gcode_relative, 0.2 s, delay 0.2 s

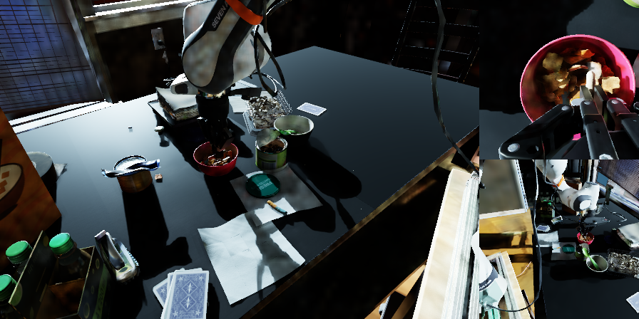R 620 56 59, 0 0 -100, -96 28 0, 9. Camera 207 500 484, 49 -63 -60, -81 -59 -4

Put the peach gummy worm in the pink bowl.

G91 G1 X-0.4 Y-0.1 Z0.4 A0.0 B0.0 C0.0 S0.0
